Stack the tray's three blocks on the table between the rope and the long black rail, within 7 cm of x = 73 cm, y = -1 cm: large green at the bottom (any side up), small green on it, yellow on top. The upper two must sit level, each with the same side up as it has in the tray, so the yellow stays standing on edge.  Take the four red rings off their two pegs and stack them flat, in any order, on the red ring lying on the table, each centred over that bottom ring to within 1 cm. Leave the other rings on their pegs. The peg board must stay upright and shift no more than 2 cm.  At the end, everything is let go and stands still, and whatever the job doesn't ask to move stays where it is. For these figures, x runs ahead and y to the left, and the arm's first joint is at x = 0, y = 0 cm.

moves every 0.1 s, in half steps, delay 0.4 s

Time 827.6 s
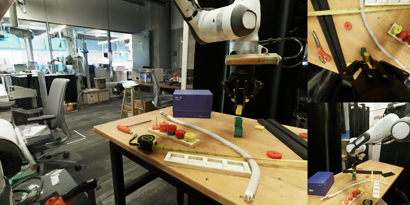C512 R578540406501600500405501532016e486436335

R508522514
R508522514
R507520512
R506514508
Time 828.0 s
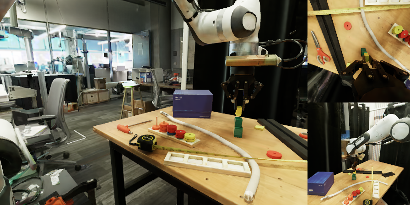C512 R578540406501600500405500532016e487437336

R504508505
hold
hold
R496498495
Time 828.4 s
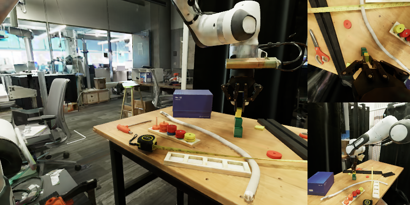C512 R579543407500600500405500532016e487439337

R496498495
R496498495
R496498495
R496498495
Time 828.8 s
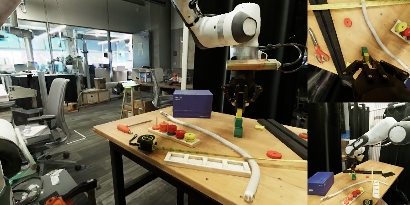C512 R579543408500600500405500531016e488440337

R496498495
R497498497
R497498497
R497498497
R497498497
R497498497
R497498497
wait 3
R499498498502500499522
R499498498502500499522
R499498498502500499522
R500498500502500499513
hold
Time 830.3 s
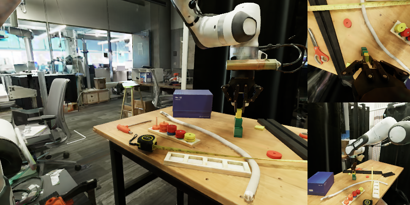C512 R579543407500600500405500531016e488440337

hold
hold
hold
hold
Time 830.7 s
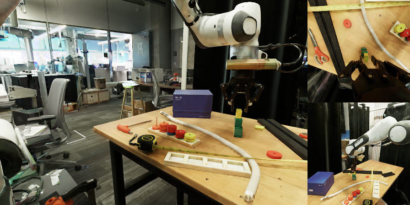C512 R579543407500600500405500531038e488439337

hold
hold
hold
R497492499
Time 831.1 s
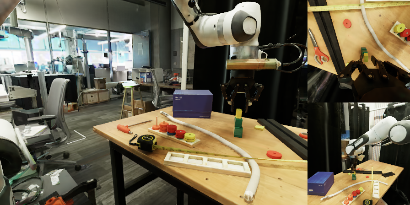C512 R579543407500600500405500531038e488439337

R494482496
R494466496
R493454494
R482438494498494501500
R470430491497488503500
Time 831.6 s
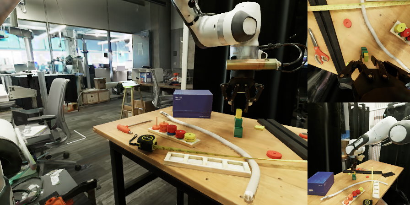C512 R579543407500600501405500531038e488439337

R437446485495470504520
R408466482494454502520
R385494478494442502517
R377510475494436500508
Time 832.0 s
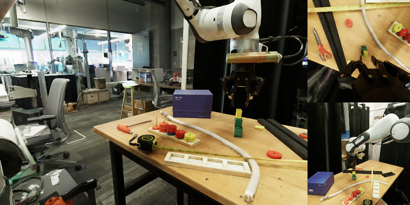C512 R579535408501600502404501529038e485435335

R378520472495432498500
R382524471496432495500
R386524469498432494500
R388522470498430494500
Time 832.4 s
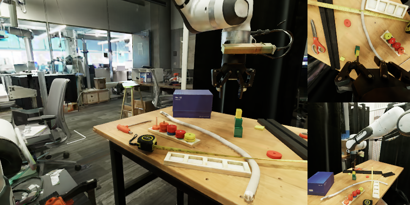C512 R568532407498600502400498508058e480429331

R391522471498430494500
R394524472498430494500
R403532475498436494500
R411538478500440494500
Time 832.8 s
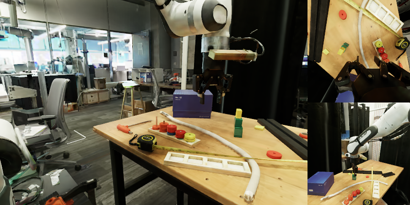C512 R548537405497600502405498469058e472422326

R435544484500460494500
R455546486498476494500
R479540491498488494500
R495534498498494496500
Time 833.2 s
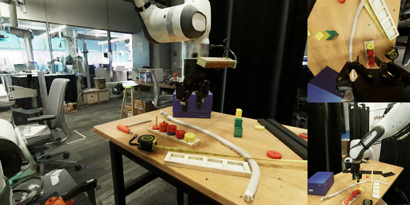C512 R533542403497600501418498442058e467418323

R504520505
R510512509
R512506513
R512504513
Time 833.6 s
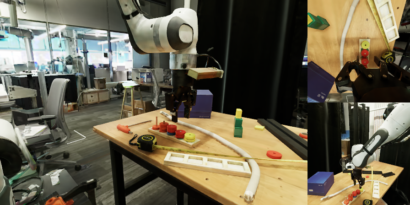C512 R524550399498600501426499432058e465417322

R511504511
R509504511
R508502510
R506500508
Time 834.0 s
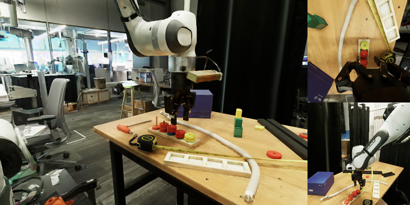C512 R524551399498600501427499432058e465417322

R502500506
hold
hold
R498498496
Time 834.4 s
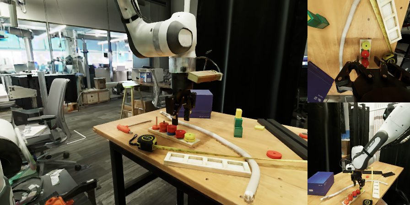C512 R525551400499600500428500431058e466417323

R498498496
R498498496
R498498496
R498498496
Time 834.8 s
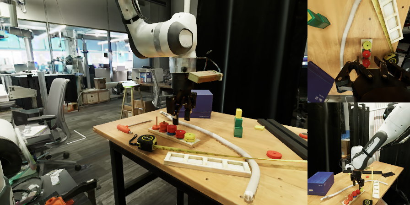C512 R526551401500600501427500431058e466418323

R498498496
R498498496
R498498496
hold
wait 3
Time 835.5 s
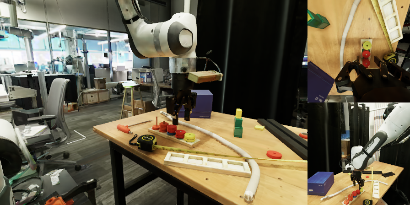C512 R526551401499600500427500432058e467418324

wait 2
R498514494
R495528493
R494538492
R494540492
R498542496
R502540499
R503538501
R503536503
R503534503
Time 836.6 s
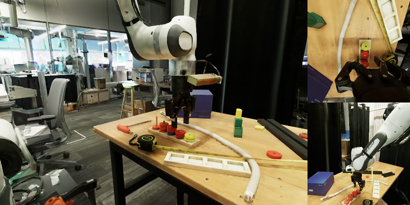C512 R524554399498600499427498431058e467418324

R503534503
R505532502
R504526500
R504520500
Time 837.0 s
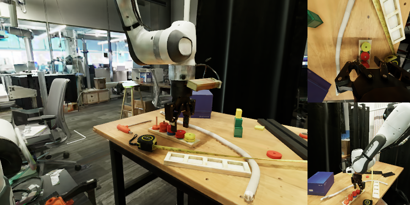C512 R524558399498600499427498431058e469420326

R504516500
R505514502
R505514502
R502514499
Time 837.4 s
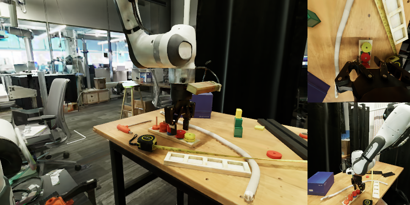C512 R524560399498600499427498431058e469420327

R502512499
R500506500
hold
hold
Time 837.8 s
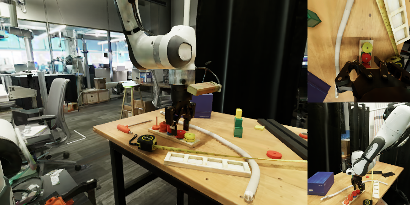C512 R525561400499600500427499432058e470421327

hold
hold
hold
hold
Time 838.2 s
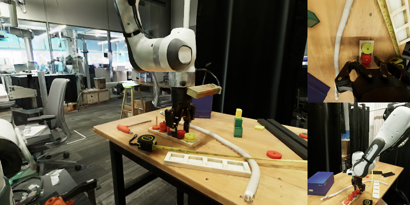C512 R525562399499600500427500432058e470421327

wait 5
R500498500500498500460
R500498500500498500460
R500498500500498500460
R500498500500498500460
R499498498500498500463
R499498498500500500463
R499498498500500500463
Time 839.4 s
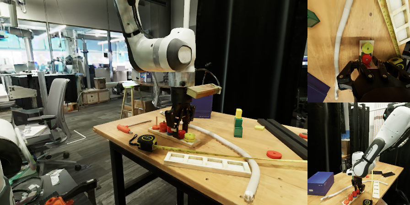C512 R525562400499600500427500431041e470421327

hold
hold
hold
hold
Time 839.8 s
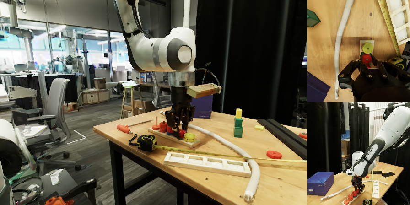C512 R525562400500600500427500431037e470421327

R498492494
R494484492
R494468492
R492454490
R497436488
R503422486
R545432467
R585448450
R626474433
